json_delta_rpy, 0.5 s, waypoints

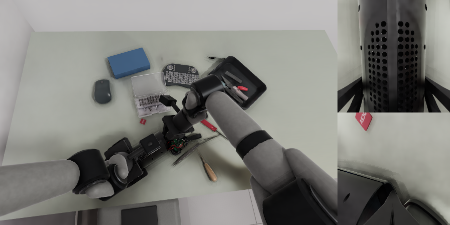R 424 -126 15, -26 52 -81, 22 -79 -58, 0. L 360 -28 29, 18 -28 -94, -89 -46 -3, 73. Camera 294 -71 607, 34 -13 -93, -10 -99 10

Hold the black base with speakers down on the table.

{"right": {"position": {"x": -9.9, "y": -1.1, "z": -14.1}, "rotation": {"roll": -0.8, "pitch": 0.6, "yaw": 0.7}}, "left": {"position": {"x": -4.1, "y": 4.3, "z": 4.7}, "rotation": {"roll": 3.0, "pitch": -3.3, "yaw": 0.0}, "grip": 0.35}}
